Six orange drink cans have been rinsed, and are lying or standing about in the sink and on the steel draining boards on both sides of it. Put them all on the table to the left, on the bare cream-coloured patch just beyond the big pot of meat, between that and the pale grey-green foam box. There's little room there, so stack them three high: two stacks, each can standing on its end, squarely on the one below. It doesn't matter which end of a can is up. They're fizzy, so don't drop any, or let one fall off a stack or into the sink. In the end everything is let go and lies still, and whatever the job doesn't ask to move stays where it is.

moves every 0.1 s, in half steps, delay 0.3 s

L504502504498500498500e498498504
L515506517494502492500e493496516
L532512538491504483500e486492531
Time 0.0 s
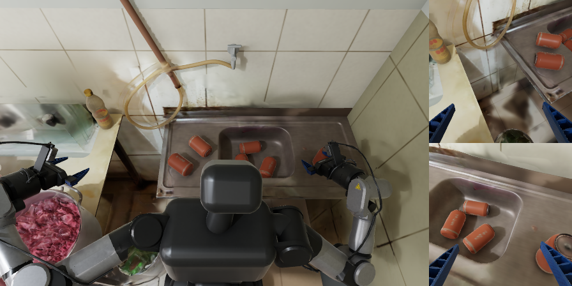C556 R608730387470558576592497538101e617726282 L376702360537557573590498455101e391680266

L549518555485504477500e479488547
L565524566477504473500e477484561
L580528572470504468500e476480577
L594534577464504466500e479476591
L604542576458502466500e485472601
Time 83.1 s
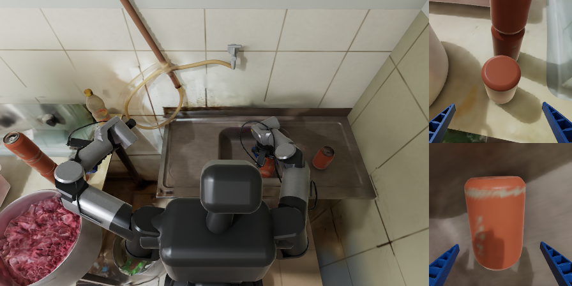C556 R577802417523597490412525540100e573704366 L359741382424564486481499598101e392678331

hold
hold
hold
R500502498500498500460
R500500500500498500460
R502500500500500500463
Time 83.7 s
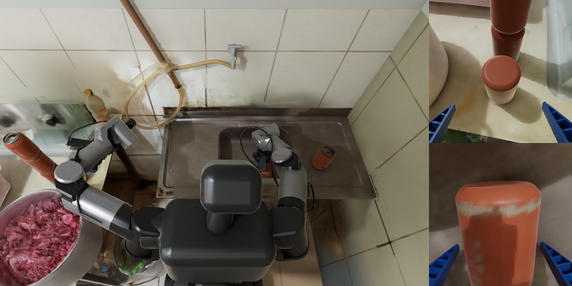C556 R579809415523597490412526540100e571710364 L359741382424564486481499598101e392678331

R502500500500500500479
R498500500500500500479
R498500500500500500479
R498482500
R498466500
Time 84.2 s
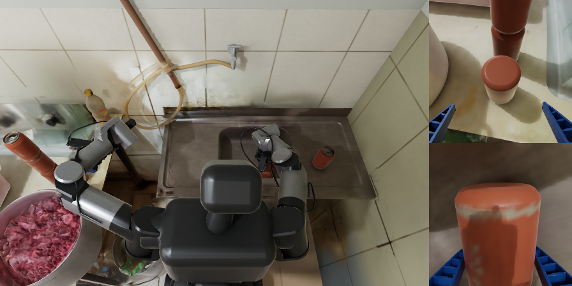C556 R579809415523597490412526540072e572709364 L359741382424564486481499598101e392678331

R504434500
R504414496
R502402492
R501402488
R499404482
R495404478
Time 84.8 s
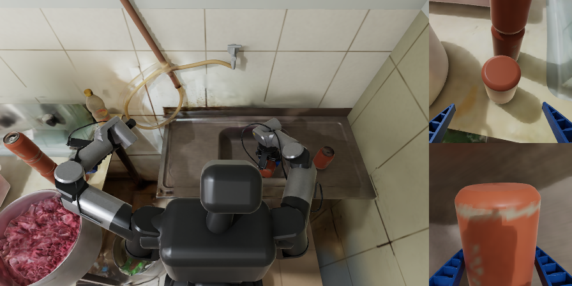C556 R578796413523597489412526540073e580699364 L359741382424564486481499598101e392678331

R494402472
R494402468
R485434483501506516490e529446476
R476466499502512532490e527468477
R484480507502514534490
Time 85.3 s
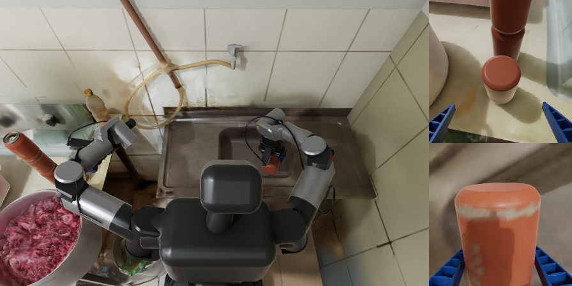C556 R578773406524596489412526540073e591683361 L359741382424564486481499598101e392678331

R484480505500516534490
R480482505502516536490
R480482505502516538490
R480482505500516538490
R480482507500516536490
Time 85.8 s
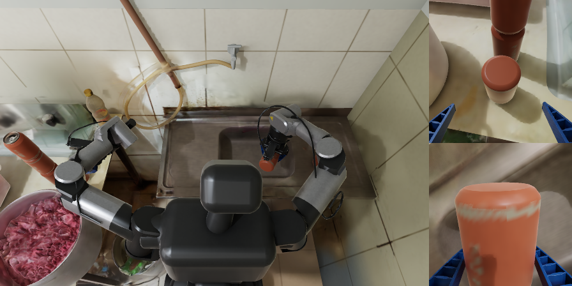C556 R571764405492599488413499550073e600677354 L359741382424564486481499598101e392678331

R480482505502516536490e525504479
R480482505502516538490e525506479
R494490504501510520490
R502498502500504506490
hold
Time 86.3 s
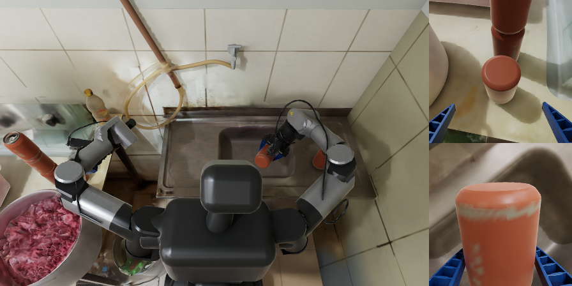C556 R565760406461592491424473559073e606679350 L359741382424564486481499598101e392678331

hold
R498496502
R498496502
hold
hold
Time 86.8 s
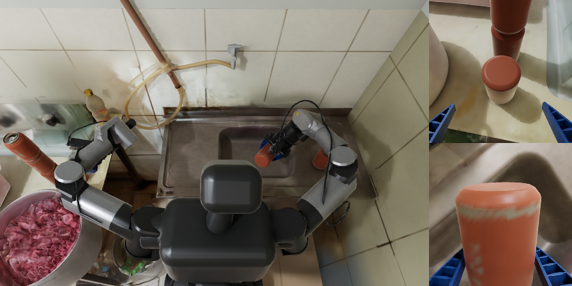C556 R565760406456589492427469561073e608680349 L359741382424564486481499598101e392678331

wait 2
R478500505500504506490e498506504
R423500518499510524490e491526512
R354492532495520550490e485552521
R311478542488534569490e479578523
R309460554478546583490e477596517
R338444567469554588490e474608509
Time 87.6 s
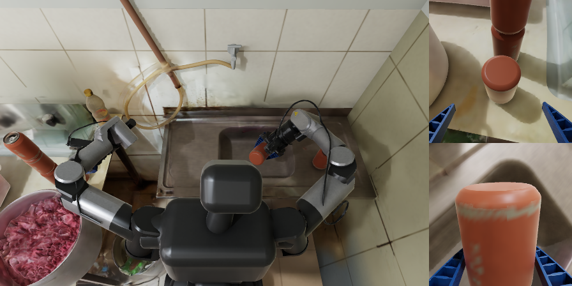C556 R549758410439579496439457567073e606687350 L359741382424564486481499598101e392678331

R390442580461560586490e476608495
R441450583460558578490e481598485
R484470571465548560490e483580481
R504488544476530537490e491550485
R503498516489512515490e494520494
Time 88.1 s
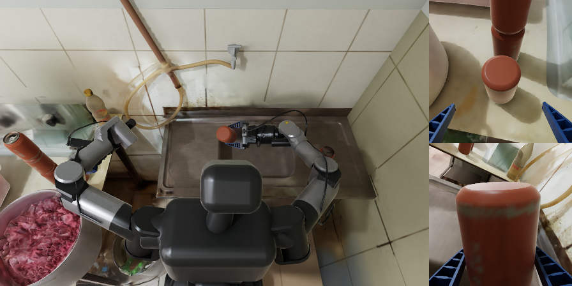C556 R514744429405519524515461591073e601707352 L359741382424564486481499598101e392678331

hold
hold
hold
hold
L507502514500508498500e502500502
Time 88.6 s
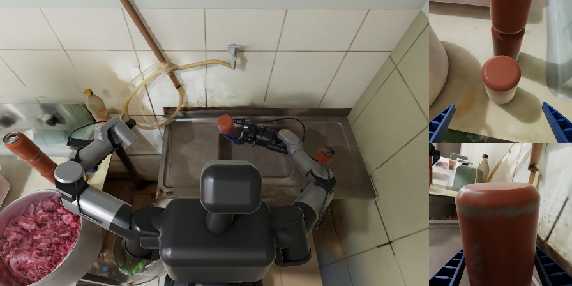C556 R514742435407508535532474591073e599716350 L359741382424564486481499598101e392678332

L529510550500526496500e504504508
L565520598502552494500e509508519
L611528638503576490500e514512529
L660524661503596490500e518516535
L713514670506610492500e524518539
L764502656510622497500e528520544
L804484622514628499500e530520542
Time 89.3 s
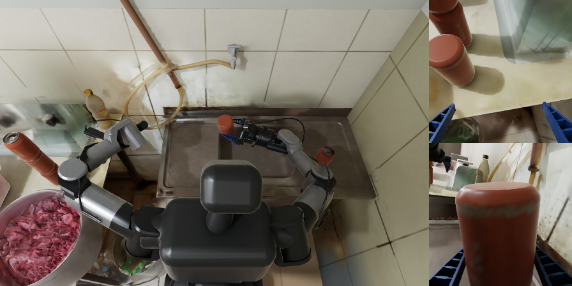C556 R514742435407508535532475591073e599716350 L379745408432568526533498594101e394680336

L828466576520628501500e532518540
L831448524526624503500e532518538
L812438475528616505500e532518536
L776434441530602504500e530516530
L722436424528584501500e527512525
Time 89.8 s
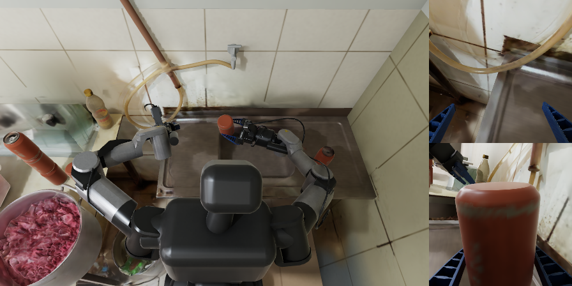C556 R514742435407508535532475591073e599716350 L456740435498559580599492508101e401685346

L660448424524562499500e519508517
L593466451516536499500e511506511
L537488478506514500500e506504506
L508496496
hold
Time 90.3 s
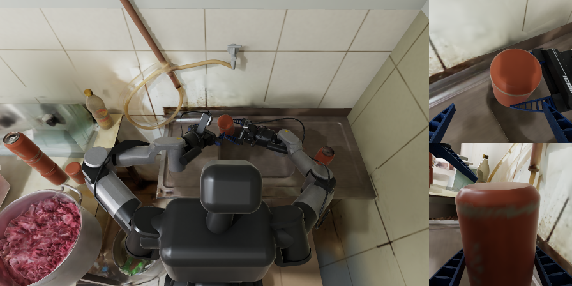C556 R514742435407508535532475591073e599716350 L506727419551542575583499444101e406687351

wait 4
L507504510e508506506
L524516535e527516521
L541530562e546526535
L548542571e560530539
L545542564e558528535
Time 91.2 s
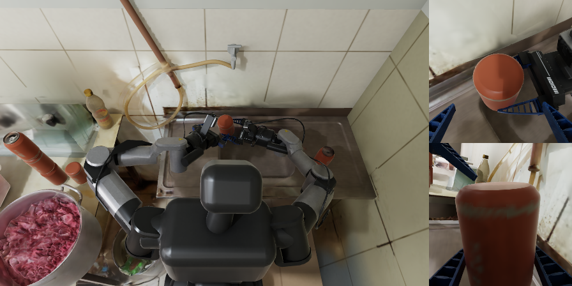C556 R514742435407508535532475591073e599716350 L509727422552541575582500443101e410689354

L532532542e541520522
L513514519e520508509
L502502504
hold
hold
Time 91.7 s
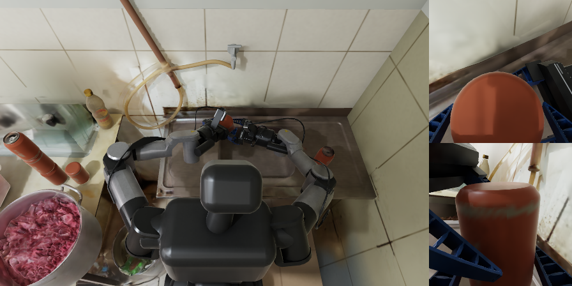C556 R514742435407508535532475591073e599716350 L518735434552542575582499443101e420695360

hold
L500500502500500502460
L500500502500500502460
L498500502500500500463
L500502498500500500478
L500502498500500500478
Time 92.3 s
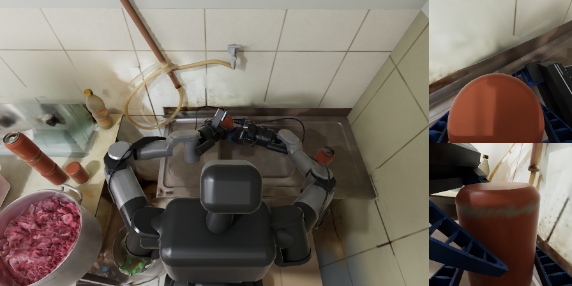C556 R514742435407508535532475591073e599716350 L518735435552542575582500443080e420695361

L500502498500500500478
hold
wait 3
R502500502500500500530
R502500502500500500530
R500500502500500500523
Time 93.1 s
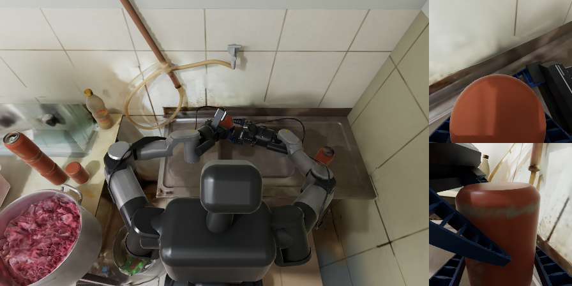C556 R514742435407508535532475591073e599716350 L518735435552542575582500443073e420695361

R500504500500500500505 L502492504
L502492504
L502492502
L502494502
hold
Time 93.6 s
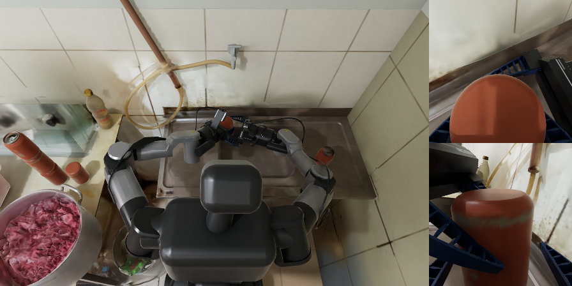C556 R514742435407507535532475591100e599716350 L518736434552542574582500443073e420695360

hold
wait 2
L468474504
L436446507
L413428515
L417430514
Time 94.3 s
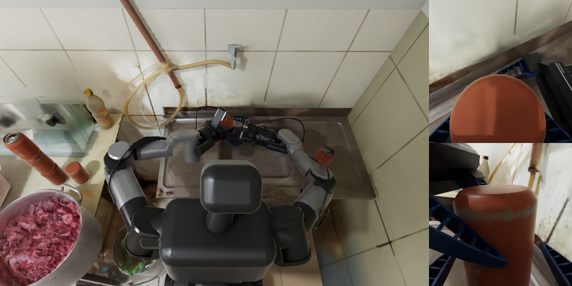C556 R514742435407507535532475591100e599716350 L517734434553543574581499442073e418692359

L450458507
L480488503
L500506496
L498504498
L498504500
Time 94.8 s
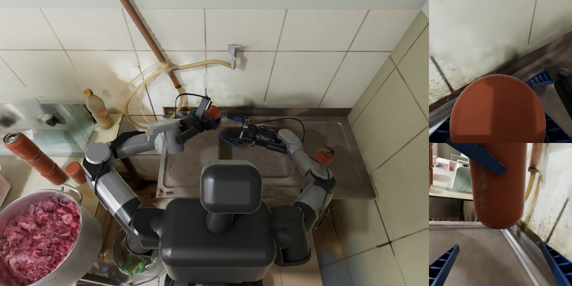C556 R514742435407507535532475591100e599716350 L502721437552542575582500443073e409682353

L498504500
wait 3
L486502503500496502490e496496496
L449504515500490504490e487488485
L396502530499478510490e472478470
L344502540497466514490e460468456
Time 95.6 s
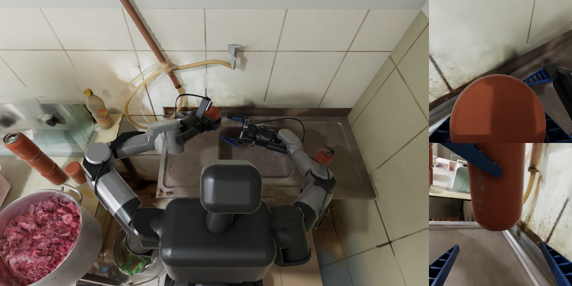C556 R514742435407507535532475591100e599716350 L501722437551542575582500443073e407681351

L298498537497456514490e453462439
L258492525495448514490e446460423
L227486503495442514490e445460409
L211482475495438510490e450462395
L201482442494432506490e454468385
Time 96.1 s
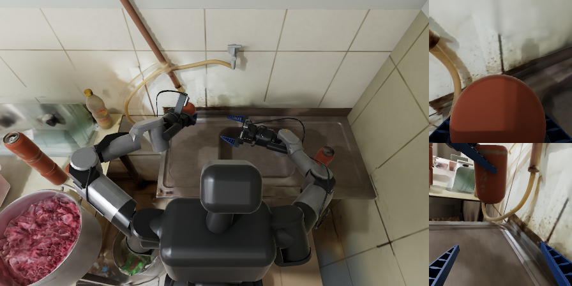C556 R514742435407507535532475591100e599716350 L459723444521549585596508472073e399675339

L206486408492430500490e462478378
L228490379494432496490e471488376
L249500354494432492490e481496375
L286516338495436488490e490506381
L326524338495444486490e498514392
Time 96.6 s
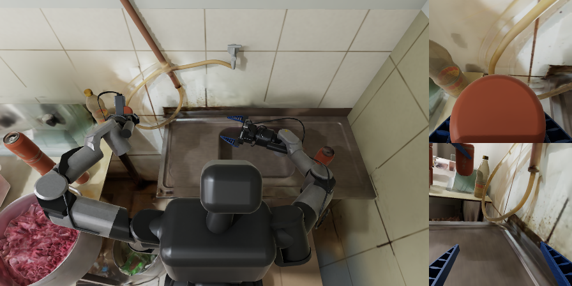C556 R514742435407507535532475591100e599716350 L393719430475554581597511522073e388668314

L368526351497452484490e503516406
L403528373499460486490e506516424
L433524402501470488490e507514444
L465518442500484492490e506510466
L487508477500494498490e503504488
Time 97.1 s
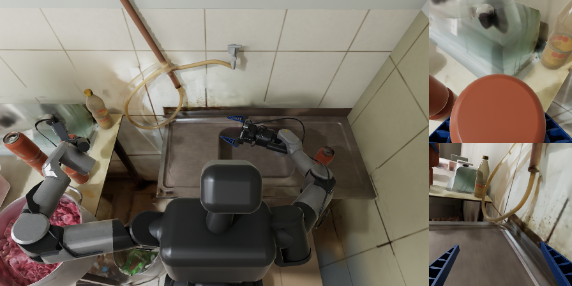C556 R514742435407507535532475591100e599716350 L345725388445562556572502569073e387670287

L498500496
hold
hold
hold
L500504500
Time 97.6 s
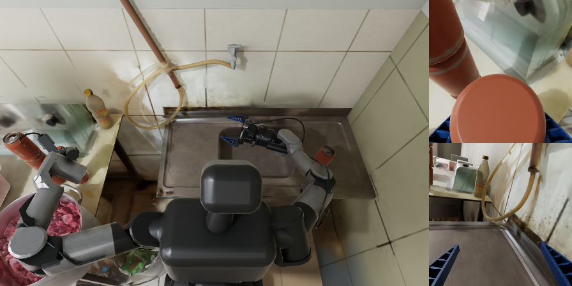C556 R514742435407507535532475591100e599716350 L341727381443564552567500574073e387671281

L500508500
L500512498
L500512500e504482506
L500512500e506478508
L500512500
L500512498
L502512500
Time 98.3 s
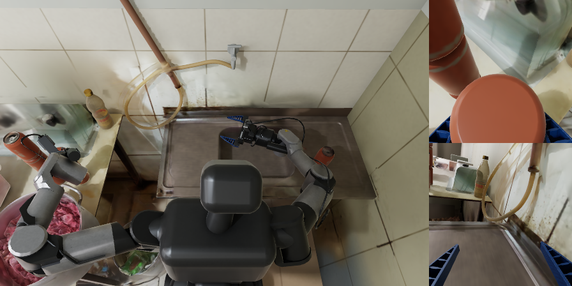C556 R514742435407507535532475591100e599716350 L340729381443564552567499574073e388670281

L500512500
L502510500e504486508
L500508500e504484508
L500508500
L500508500
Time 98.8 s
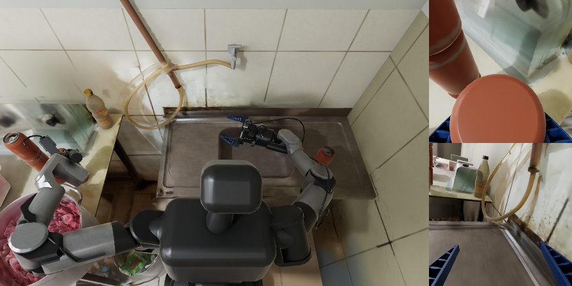C556 R514742435407507535532475591100e599716350 L340731381443564552567499574073e388668282

L500510498
L500510498
L500512498
L502514496e501488510
L500500500500500500490
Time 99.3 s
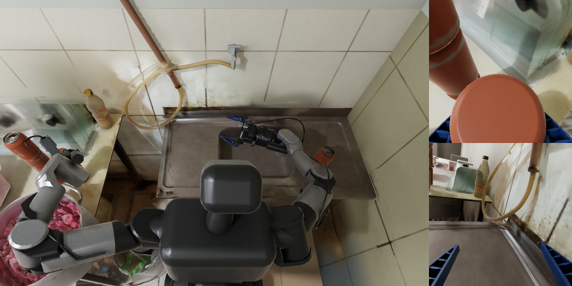C556 R514742435407507535532475591100e599716350 L340731382443563553567499574073e389666283

hold
hold
hold
hold
L500502500500500500529
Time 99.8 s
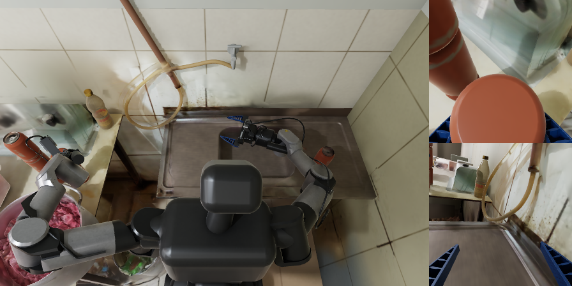C556 R514742435407507535532475591100e599716350 L340731382443563553567499574073e389665283

L500502500500500500529
L500502500500500500522
L500502500500500500504
hold
hold
